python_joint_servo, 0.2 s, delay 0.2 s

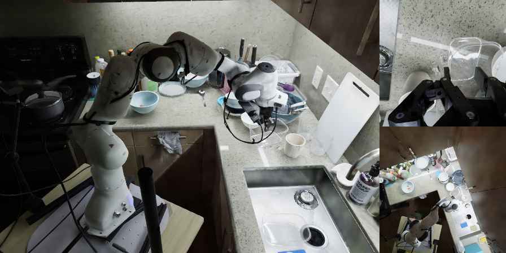R joints -21 31 -21 -98 26 138 -11, 577 -447 152, 25 -7 -97, 67 73 12, 44. Camera -475 -581 919, 71 35 -61, 45 -89 0
arm.servo_j([-0.363, 0.539, -0.367, -1.708, 0.449, 2.416, -0.194])
arm.gripper.move(0.044)

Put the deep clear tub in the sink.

arm.servo_j([-0.443, 0.736, -0.340, -1.450, 0.486, 2.324, -0.198])
